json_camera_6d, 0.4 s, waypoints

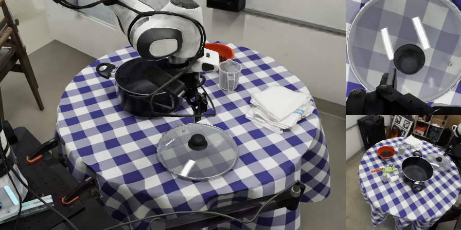R 38 -2 1185, 2 78 63, -65 -47 60, 84. Camera 884, 0 -78 -62
{"arm": {"position": [0.038, -0.002, 1.185], "rotation": [-0.761, 0.420, -0.495, -0.649, -0.472, 0.597], "gripper": 0.084}}

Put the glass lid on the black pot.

{"arm": {"position": [0.075, 0.033, 1.207], "rotation": [-0.757, 0.409, -0.510, -0.654, -0.475, 0.589], "gripper": 0.084}}
